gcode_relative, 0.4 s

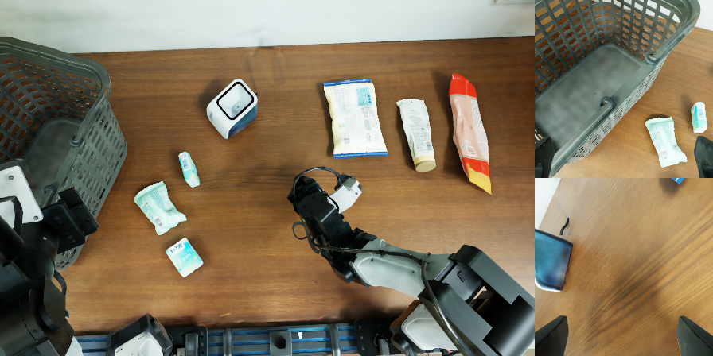R 311 -74 78, 81 15 -57, -39 -59 -71, 68. L 199 339 375, 73 29 -62, 37 -93 0, 89. Camera 15 30 919, 36 -2 -93, -5 -100 0

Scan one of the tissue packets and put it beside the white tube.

T1 G91 G1 X-0.3 Y56.0 Z11.6 A-11.4 B5.7 C10.6 S67.9
T2 G91 G1 X0.0 Y0.0 Z0.0 A0.0 B0.0 C0.0 S89.7
